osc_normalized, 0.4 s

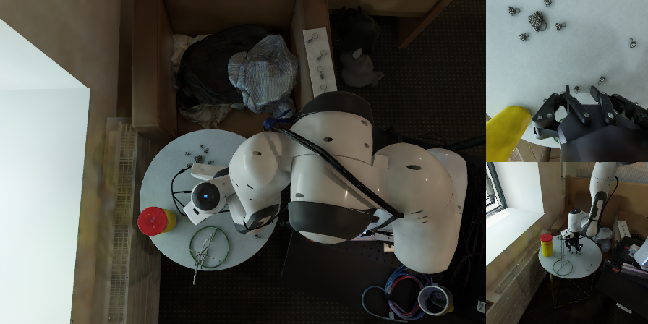R 463 106 -63, 0 -1 -100, -99 -17 0, 56. Camera 370 111 1011, 4 -15 -99, -96 -29 0

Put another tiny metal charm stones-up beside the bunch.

[0.002, 0.000, 0.000, 0.000, 0.000, 0.000, -0.27]
